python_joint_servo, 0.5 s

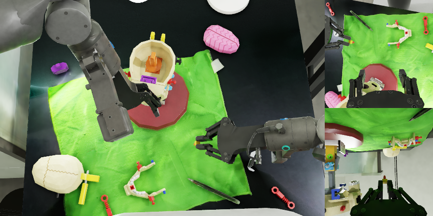R joints 80 68 -125 -115 -132 10 -24, 269 -64 137, 5 87 -50, -100 5 0, 9. L joints -113 31 130 -98 -29 -33 -56, 308 61 202, -34 -32 -89, -26 94 -24, 65. Camera 105 19 891, 30 -1 -95, -3 -100 0
right.servo_j([1.394, 1.192, -2.178, -2.013, -2.295, 0.179, -0.424])
right.gripper.move(0.009)
left.servo_j([-1.972, 0.542, 2.270, -1.714, -0.515, -0.574, -0.972])
left.gripper.move(0.065)

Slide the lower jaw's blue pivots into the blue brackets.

right.gripper.move(0.000)
left.servo_j([-1.886, 0.697, 2.255, -1.806, -0.500, -0.449, -0.920])
left.gripper.move(0.059)
